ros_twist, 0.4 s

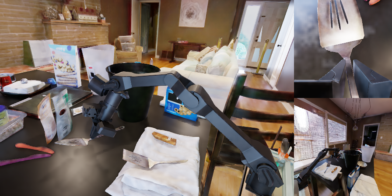R 540 204 83, 24 47 -85, 89 -45 0, 7. Camera 79 498 476, 54 -74 -41, -80 -60 4

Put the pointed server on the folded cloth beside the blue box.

twist: {linear: {x: -0.008, y: -0.013, z: 0.078}, angular: {x: 0.00, y: -0.10, z: -0.10}}
gripper: {position: 0.000}
